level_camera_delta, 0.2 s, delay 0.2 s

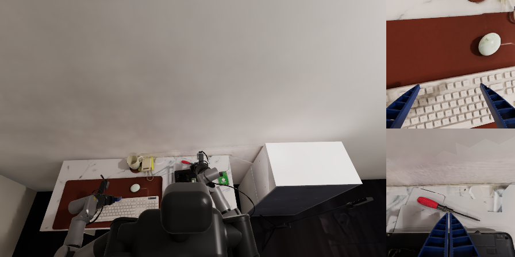R 27 1330 586, -22 74 64, 97 19 12, 2. L -510 1324 347, 16 92 37, 99 -15 -6, 102. Camera 1406, 0 83 56, 100 -1 0

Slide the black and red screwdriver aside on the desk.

R477501508500500502499 L413496441475497489501
